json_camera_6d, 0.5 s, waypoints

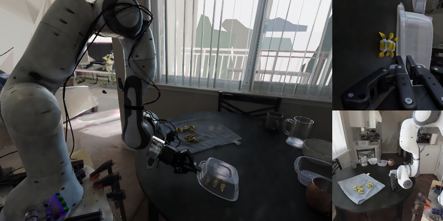R 130 246 730, 89 44 -9, 36 -81 -46, 12. Camera 570, 1 -92 -39
{"arm": {"position": [0.130, 0.246, 0.730], "rotation": [0.275, -0.374, 0.886, 0.359, -0.815, -0.456], "gripper": 0.012}}

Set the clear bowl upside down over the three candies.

{"arm": {"position": [0.122, 0.269, 0.742], "rotation": [0.277, -0.372, 0.886, 0.476, -0.748, -0.463], "gripper": 0.012}}
